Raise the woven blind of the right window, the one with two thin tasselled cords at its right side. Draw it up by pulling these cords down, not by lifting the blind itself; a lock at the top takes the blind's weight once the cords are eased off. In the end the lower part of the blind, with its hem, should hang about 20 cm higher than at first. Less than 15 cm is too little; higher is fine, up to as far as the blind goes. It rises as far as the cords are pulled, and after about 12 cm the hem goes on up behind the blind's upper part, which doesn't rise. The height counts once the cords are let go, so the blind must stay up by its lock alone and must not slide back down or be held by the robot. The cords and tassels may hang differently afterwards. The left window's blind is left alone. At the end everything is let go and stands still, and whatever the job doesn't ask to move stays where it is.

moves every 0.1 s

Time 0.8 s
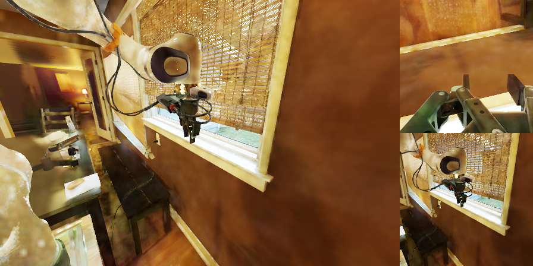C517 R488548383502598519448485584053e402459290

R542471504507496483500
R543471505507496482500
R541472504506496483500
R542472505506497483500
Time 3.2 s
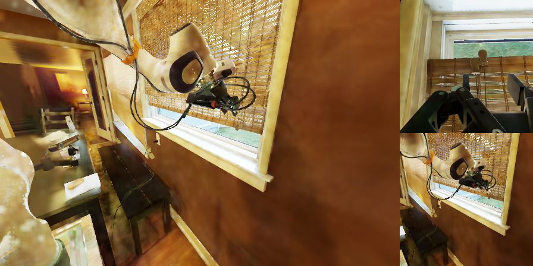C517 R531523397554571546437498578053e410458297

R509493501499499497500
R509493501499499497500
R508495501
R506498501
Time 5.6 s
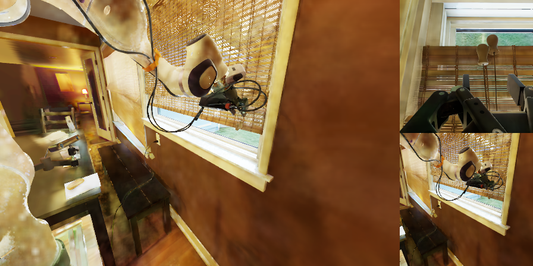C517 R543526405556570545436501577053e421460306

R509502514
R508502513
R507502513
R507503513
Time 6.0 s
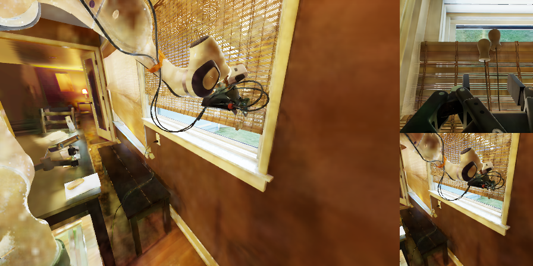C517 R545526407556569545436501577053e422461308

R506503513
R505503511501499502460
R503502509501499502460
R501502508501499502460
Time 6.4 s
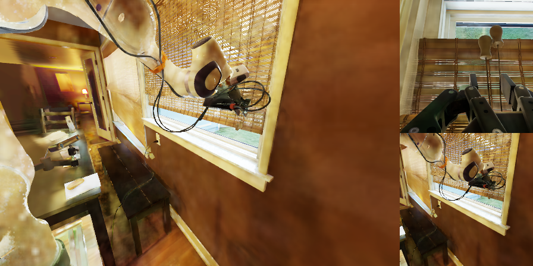C517 R547526409556569545436502577028e424461310

R499502507501500502464
R499502506501500502480
R498504506501500502484
R498505505501500503484
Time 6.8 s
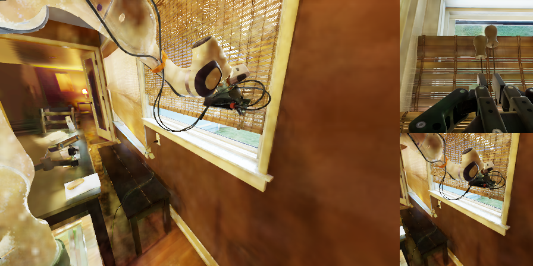C517 R547525409556569546436501577016e424462310

R498505504500500502484
R499505503
R499504501
R499503500
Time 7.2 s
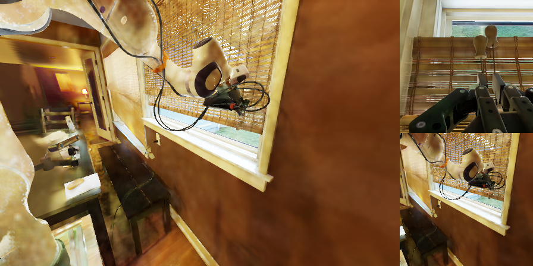C517 R547526410555569546436500577016e425462311

R499502499
R499502499
R499502499
R499502499
R499502498
R500502498
R500501498
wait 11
R492510494
R486518489499500502490
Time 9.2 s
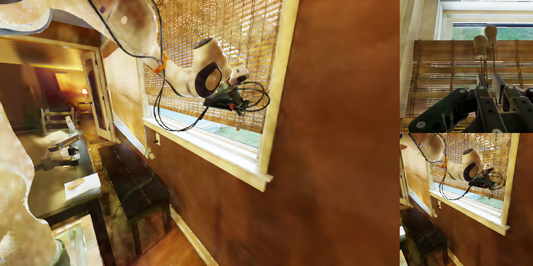C517 R547527410555570546436500577016e425462311

R479529483
R474534479499500502490
R472534477499500502490
R472537477498500503490
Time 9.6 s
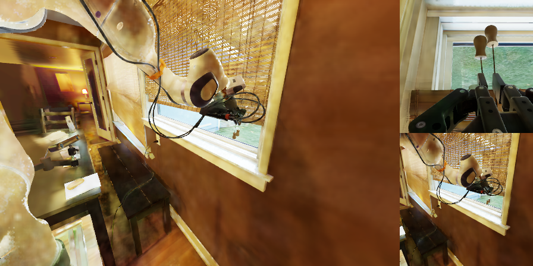C517 R542537406553572544436500577016e424461309

R473539478498500503490
R476538481
R480541484499500502490
R483544486499500502490
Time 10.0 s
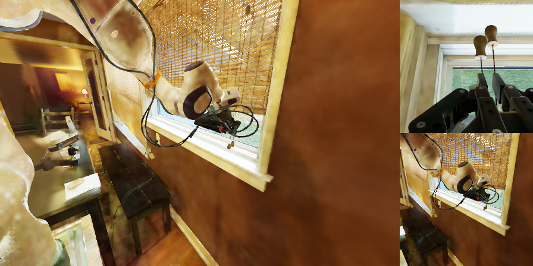C517 R536549402551575543436500577016e423461309

R486543488498500502490
R491547492
R494550495498500502490
R497549497
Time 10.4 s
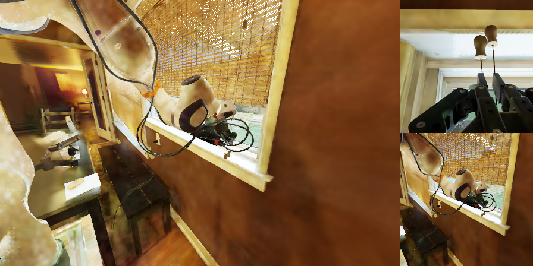C517 R533561399549577541436500576016e425462311

R499546498498500502490
R500540499
R500534499
R500526499500500501490
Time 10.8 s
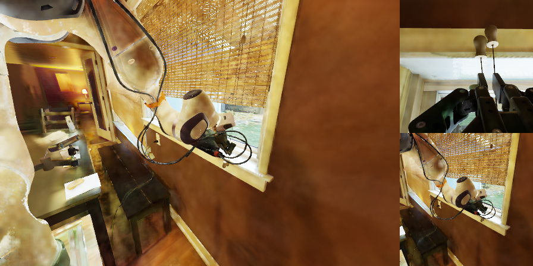C517 R533572399548578540435501576016e430464315

R500522499
R500517499
R501514499500500501490
R501513499
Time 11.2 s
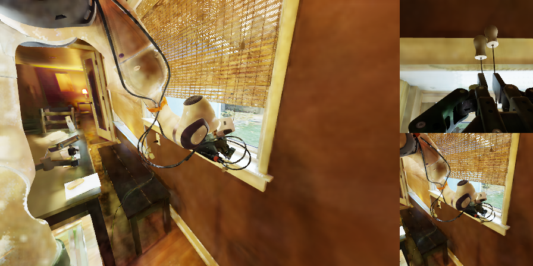C517 R533577399547579539435500576016e432465317

R501510499
R502506500
R502503500
R502499501
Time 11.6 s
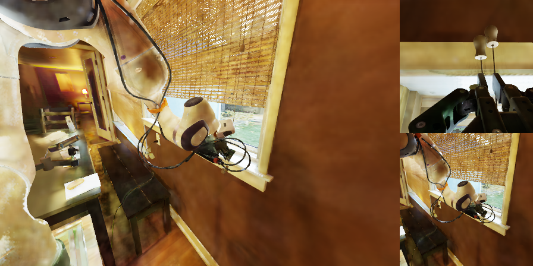C517 R532578398546580539435500576016e433466317

R502495501
R502495501
R502495501
R502495501
R502495501
R502495500
R503495500
R503495500
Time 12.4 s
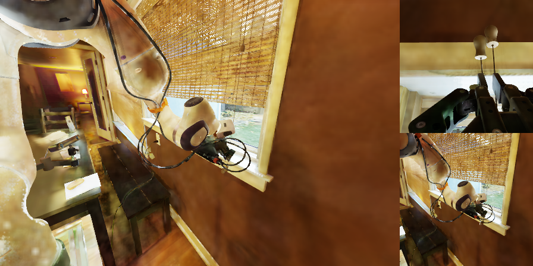C517 R532578398546580539436500577016e433466317

R502495500
R501496501
R501497501
R500498501
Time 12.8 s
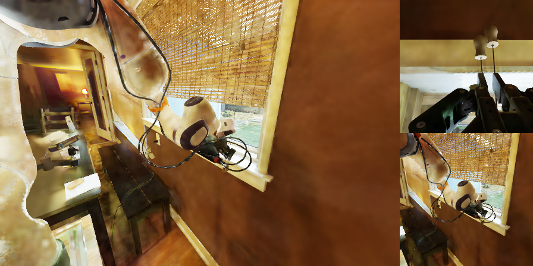C517 R533577398547579539435500576016e433466317

hold
hold
R500500500500500500540
R500500500500500500540
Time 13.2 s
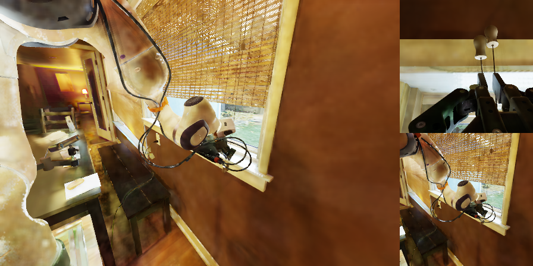C517 R533577398547579539435500576021e433466317

R500500500500500500540
R500500501500500500540
R496497497500500500540
R491494493500500500537
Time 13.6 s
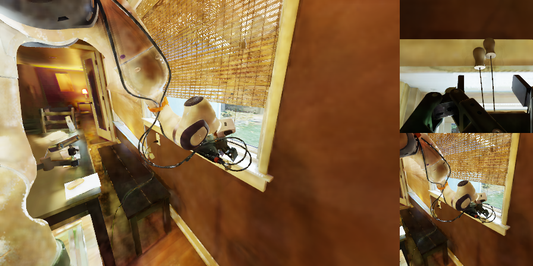C517 R533577398547579539435500576064e433466317

R481483485500500500525
R471472476500500500512
R464460470
R460453467
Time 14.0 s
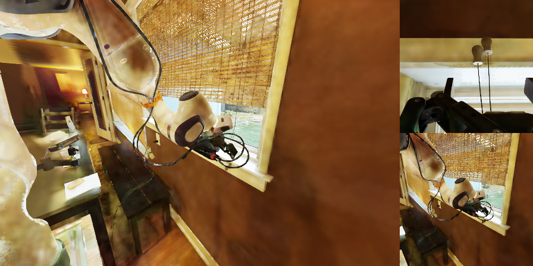C517 R530572396547579540435500576088e428463313

R464456470
R469463474
R478478481
R486490488
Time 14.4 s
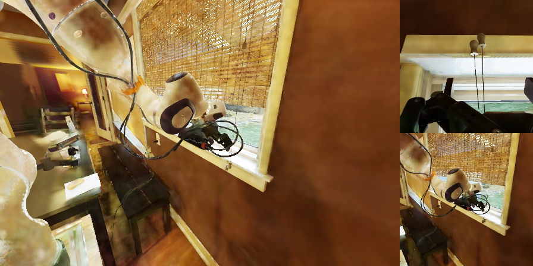C517 R522560389547579540435500576088e414459302

R492498493
R495502496
R496502497
R497501497
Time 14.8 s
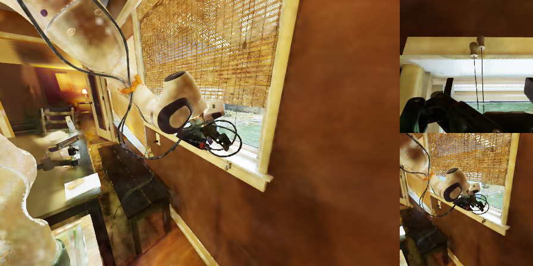C517 R520559388547579540435500576088e413459301

R497500497
R498499498
R498498498
R499498499
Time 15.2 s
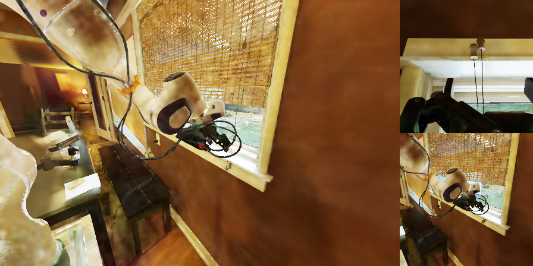C517 R520560388547579540435500576088e413459301

R499498499
hold
hold
hold
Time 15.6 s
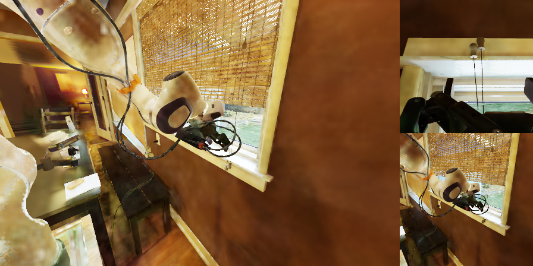C517 R519559387547579540435500576088e412459300

hold
hold
hold
hold
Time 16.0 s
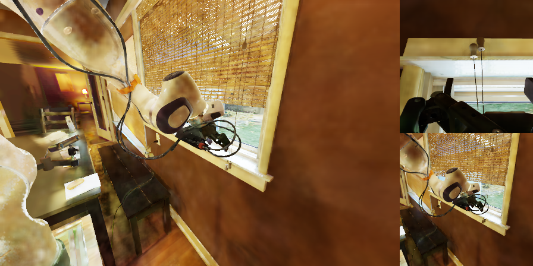C517 R519559387547579540435500576088e412459300

hold
hold
hold
hold
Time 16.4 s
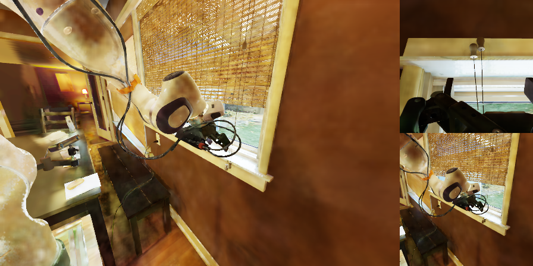C517 R519559387547579540435500576088e412459300

hold
hold
hold
hold
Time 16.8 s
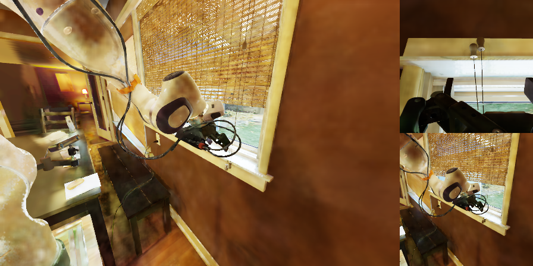C517 R519559387547579540435500576088e412459300

done
